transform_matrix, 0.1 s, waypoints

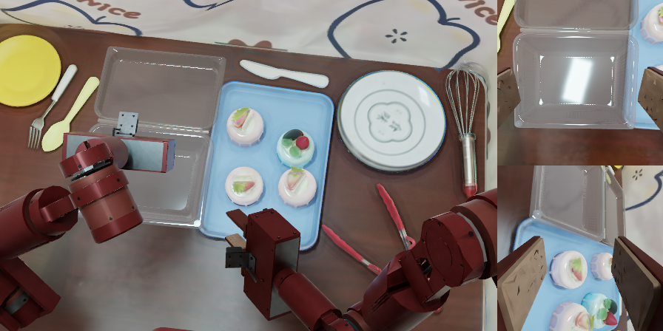R 357 25 148, 58 57 -58, 70 3 72, 38. L 456 193 197, 37 1 -93, 3 -100 0, 74. Camera 146 -19 1167, 30 3 -95, 11 -99 0
right matrix: -0.424 0.697 0.578 0.357 0.822 0.028 0.569 0.025 0.380 0.716 -0.585 0.148; gripper: 0.038
left matrix: 0.927 0.025 0.374 0.456 0.023 -1.000 0.010 0.193 0.374 -0.001 -0.927 0.197; gripper: 0.074

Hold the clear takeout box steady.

right matrix: -0.446 0.698 0.560 0.341 0.796 0.023 0.605 0.075 0.410 0.716 -0.566 0.102; gripper: 0.035
left matrix: 0.926 0.019 0.378 0.456 0.018 -1.000 0.006 0.193 0.378 0.001 -0.926 0.197
